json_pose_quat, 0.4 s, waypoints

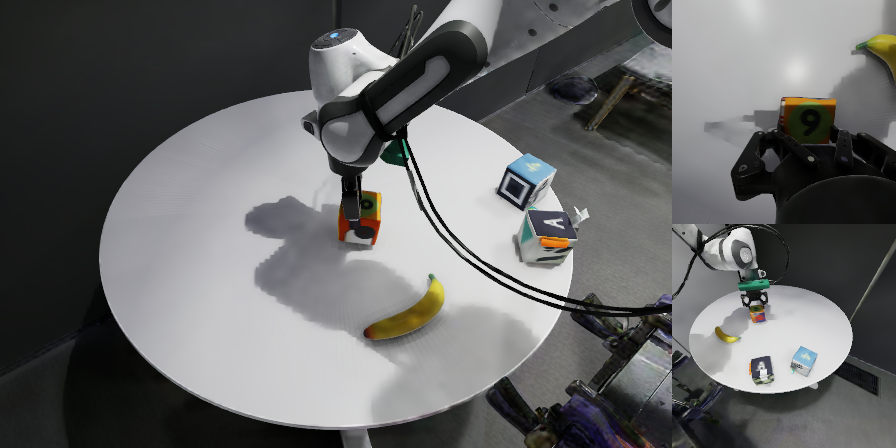R 689 27 71, -8 -11 -99, -73 68 -2, 71. Camera 215 473 679, 55 -45 -70, -64 -77 1
{"arm": {"position": [0.689, 0.027, 0.071], "rotation": [0.058, 0.398, -0.915, 0.037], "gripper": 0.071}}

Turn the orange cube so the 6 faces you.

{"arm": {"position": [0.731, -0.047, 0.133], "rotation": [-0.150, 0.265, -0.952, -0.030], "gripper": 0.030}}
